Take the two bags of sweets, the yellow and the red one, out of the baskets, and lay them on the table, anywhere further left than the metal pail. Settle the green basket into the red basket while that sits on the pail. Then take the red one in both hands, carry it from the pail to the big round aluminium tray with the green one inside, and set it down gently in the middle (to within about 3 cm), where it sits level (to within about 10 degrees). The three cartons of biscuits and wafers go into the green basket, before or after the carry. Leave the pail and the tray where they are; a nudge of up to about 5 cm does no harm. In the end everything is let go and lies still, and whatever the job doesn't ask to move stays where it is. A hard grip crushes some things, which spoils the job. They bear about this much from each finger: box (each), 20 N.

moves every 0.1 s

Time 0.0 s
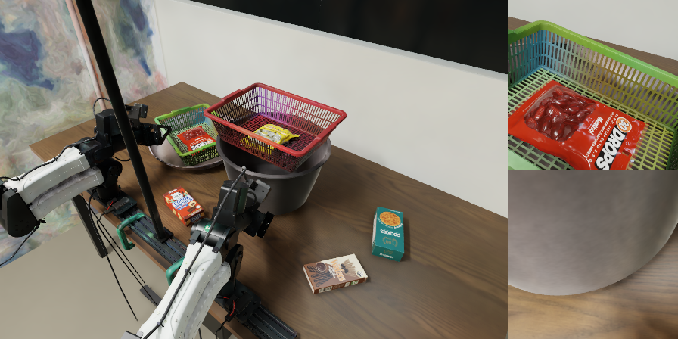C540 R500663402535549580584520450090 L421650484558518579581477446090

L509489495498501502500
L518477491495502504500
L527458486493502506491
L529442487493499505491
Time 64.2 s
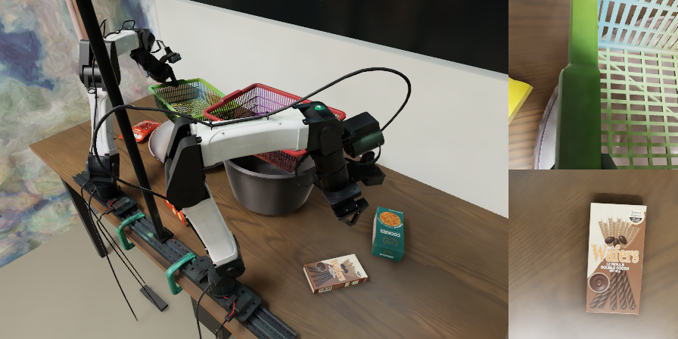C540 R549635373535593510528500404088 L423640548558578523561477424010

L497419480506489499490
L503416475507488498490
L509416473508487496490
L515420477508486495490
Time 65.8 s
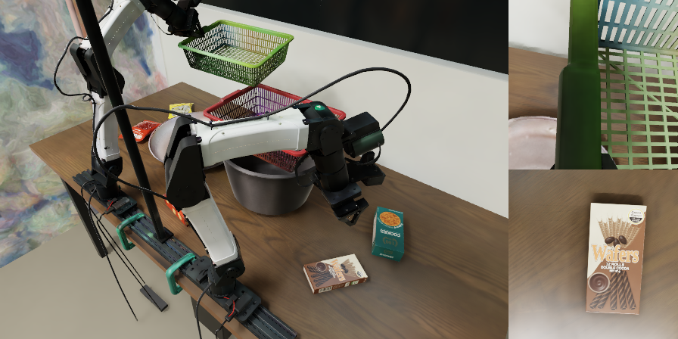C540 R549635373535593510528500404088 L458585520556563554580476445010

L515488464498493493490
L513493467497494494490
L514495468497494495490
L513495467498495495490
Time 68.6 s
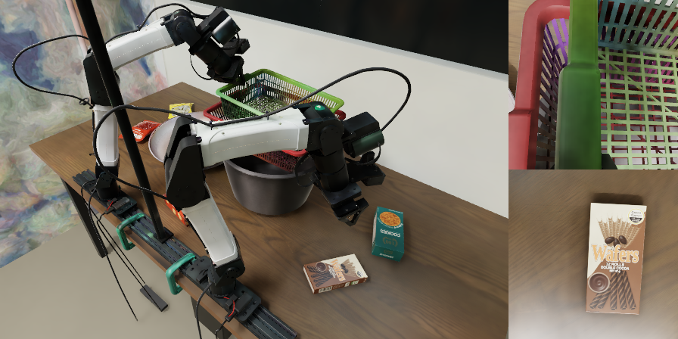C540 R549635373535593510528500404088 L491606473552573544577482439010

L491490501503499498490
L491486502503499497490
L491485501503499497490
L491485501503499497490
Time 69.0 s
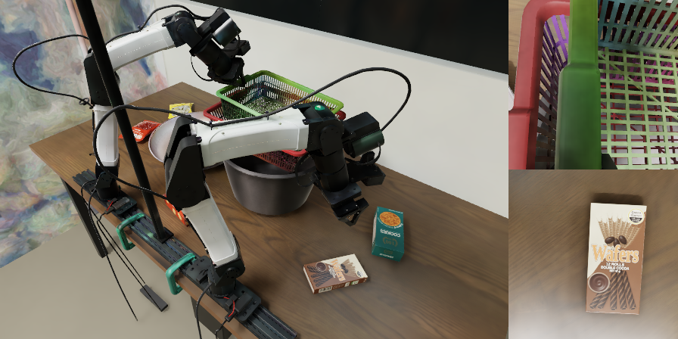C540 R549635373535593510528500404088 L491606473552574544577482439010

L491485502503499497490
L491487501503499497490
L494491501502499498490
L497497501
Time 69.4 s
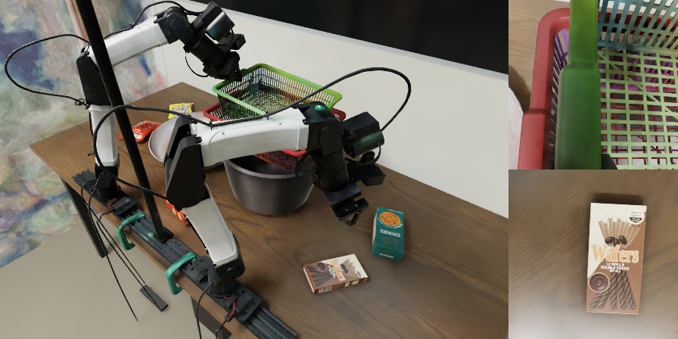C540 R549635373535593510528500404088 L488602474554570546577481439010

L500502501
L501503500
L501503500
L501503500
L501503500
L501503500
L501503500
L501503500
L501503500
L501502500
L501502500
L501502500
L501502500
L501502500
hold
L501502500
L500509498
L498516496
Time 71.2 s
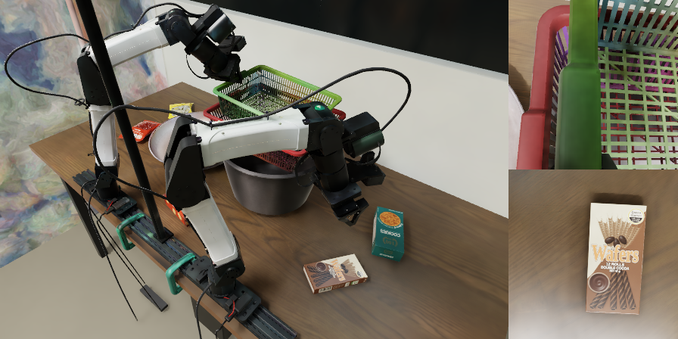C540 R549635373535593510528500404088 L489605474552572546577483439010

L495521494
L491513494500499498490
L489498496500499496490
L491495498500498495490
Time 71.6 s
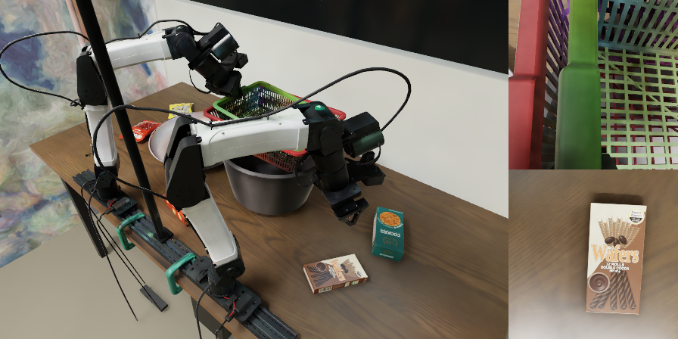C540 R549635373535593510528500404088 L488615472550574545577485438010

L494497498500498495490
L495500498500498495490
L495497499500498495490
L495496499500499496490
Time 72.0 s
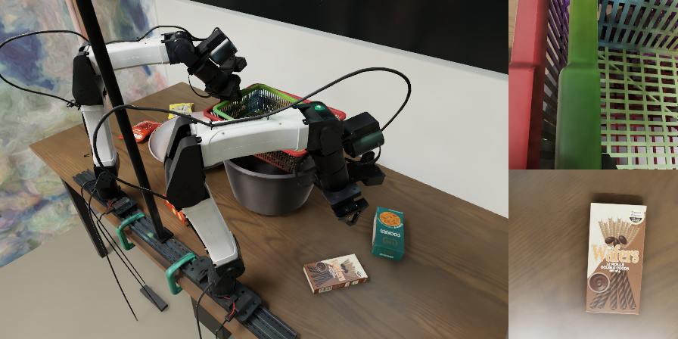C540 R549635373535593510528500404088 L488618472551573545577484439010

L496498499500499497490
L496500500
L496500500
L496500500
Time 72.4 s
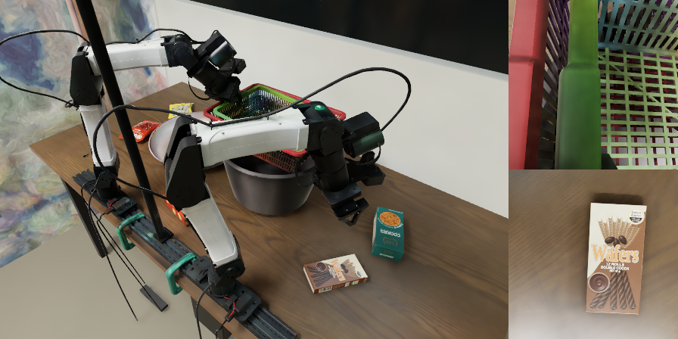C540 R549635373535593510528500404088 L488619472552572545577482439010

L497500500
L497500500
L497500500
L497500500
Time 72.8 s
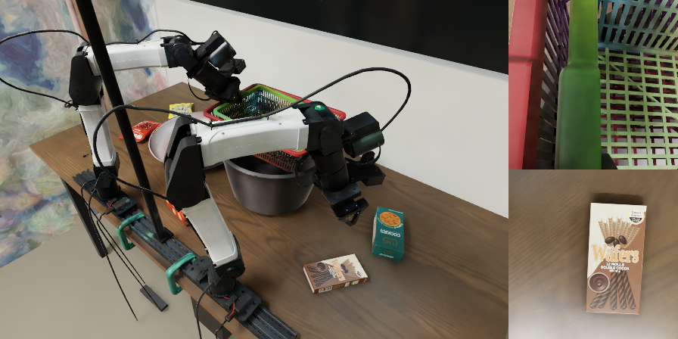C540 R549635373535593510528500404088 L488619472553572545577481439010

L497500501
L497500501
L497499500
L497499500
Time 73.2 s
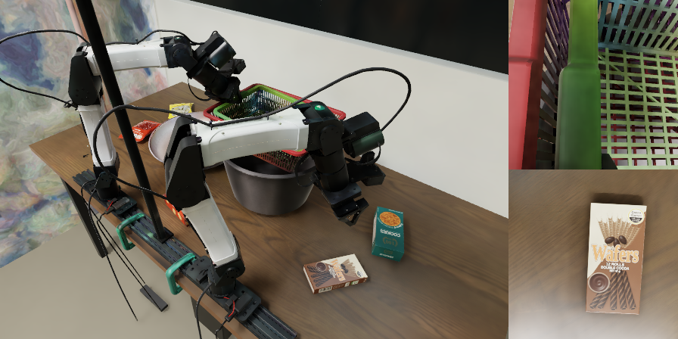C540 R549635373535593510528500404088 L488619472553571545577481439010

L497499500
L497499500
L498499501
L498499501
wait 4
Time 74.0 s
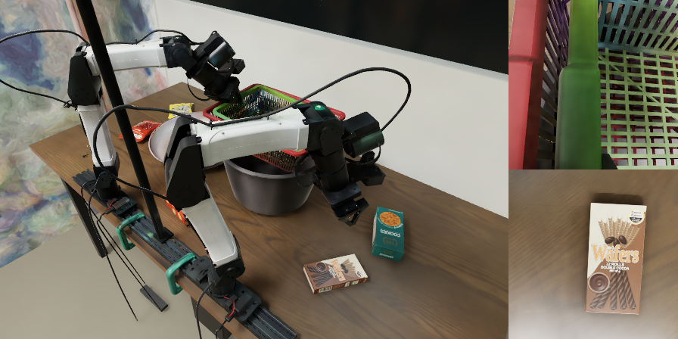C540 R549635373535593510528500404088 L488619472553572545577481439010

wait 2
L500499500500500500516
L500499500500500500516
L500499500500500500513
hold
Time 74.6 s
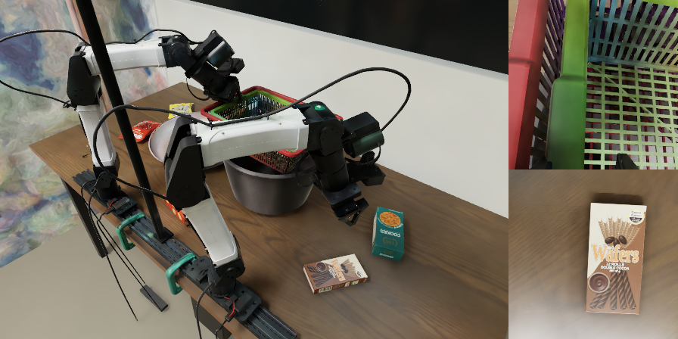C540 R549635373535593510528500404088 L488618471553571545577481439024

hold
hold
R500510497 L501488500
R499519494500501501500 L501475500
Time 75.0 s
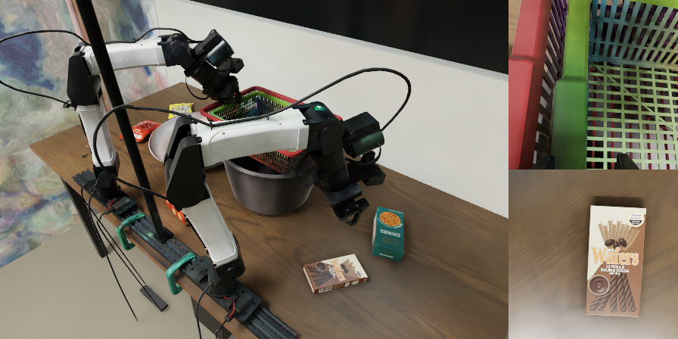C540 R549636373535593510528500404088 L486617471551573545578483439024

R496533489499502503500 L496466508503501499500
R494539486499503504500 L493464517505503498500
R494530488499502503500 L491476516505504500500
R494528489 L485481520506505500517
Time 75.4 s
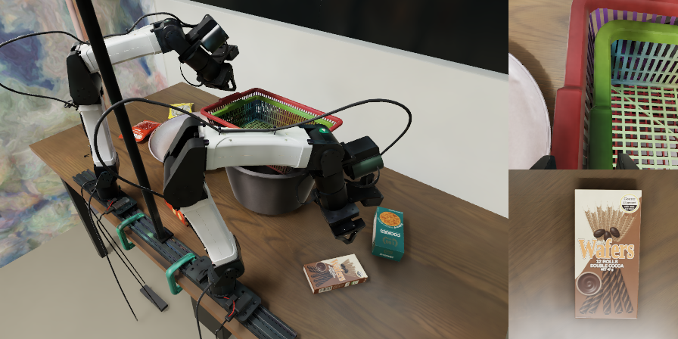C540 R549647369532594508524500403088 L482610476550573547578486439029

R495528490500501501500 L479484520506507500517
R493532489499501503500 L472485522506508500508
R493522493 L471488522506510501519
R495511496 L473492521506511502519
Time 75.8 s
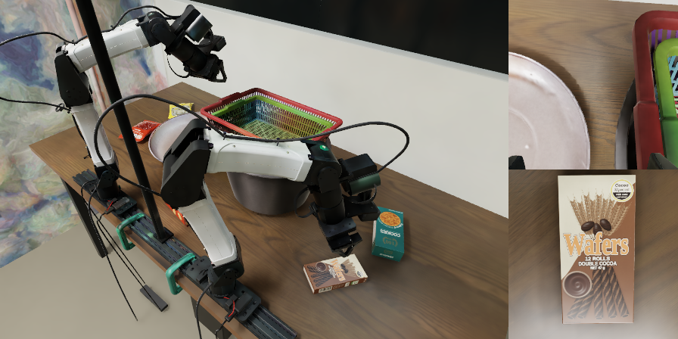C540 R548654366531595506522499402088 L471606485550570551577491437055

R497505498 L476495519506511503509
R497505498 L486497510504510502500
R497505498 L491496507503510501500
R497505499 L492497507503509500500
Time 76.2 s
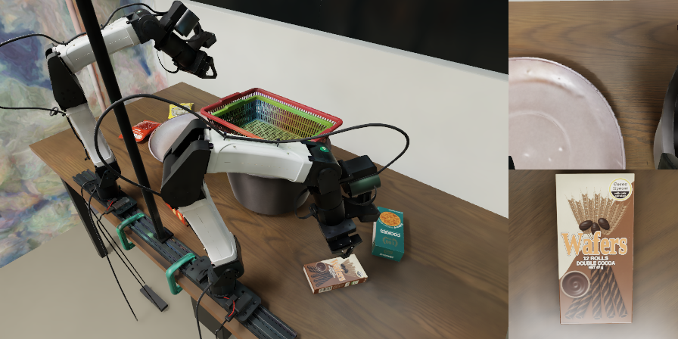C540 R548655366530595506522499403088 L463605491549570552574497433059

R497503499 L491496509503508500500
L493495506503507500500
L496495504502507499500
L498497503502507499500
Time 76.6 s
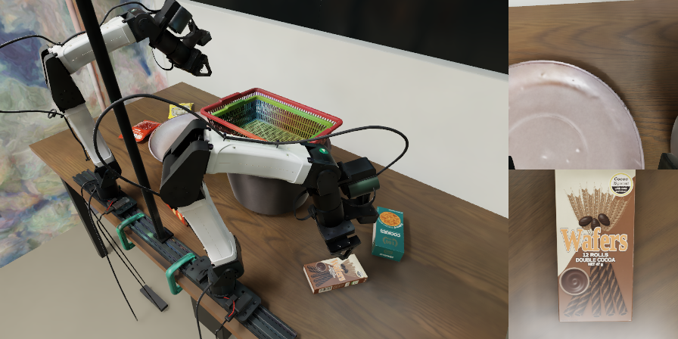C540 R547655366530595506523499403089 L459605494549570552573500431059

L498497503501506499500
L499497502502506498500
L498496502502505498500
L498496502502505498500
